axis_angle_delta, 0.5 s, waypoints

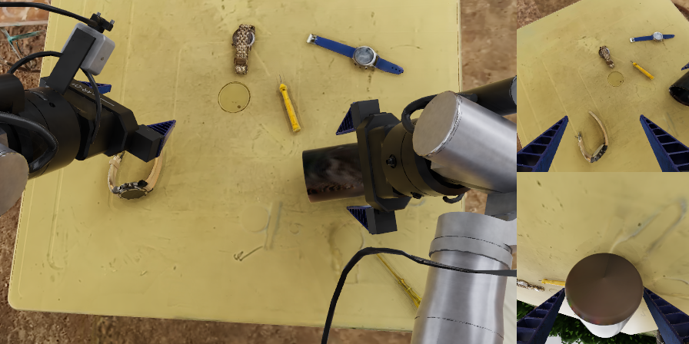R 386 -38 37, 0 47 -88, -85 -47 -25, 103. L 344 226 170, 57 -7 -82, -14 -99 -1, 103. Camera 208 -144 855, 15 26 -95, 38 -90 -19

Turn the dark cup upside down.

right position: 0.0 0.2 -0.1; rotation: -0.07 0.52 0.85 0.4; gripper: 5.8
